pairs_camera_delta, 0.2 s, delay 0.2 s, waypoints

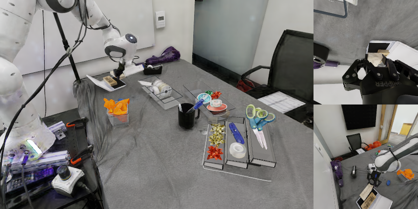R -242 -192 1262, -30 48 82, -78 38 -50, 51. Camera 618, -7 -82 -57

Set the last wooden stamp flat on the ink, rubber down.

position x=+15 y=+25 z=+24 rotation rx=+1.6 ry=+2.6 rz=-0.3 grip=-40
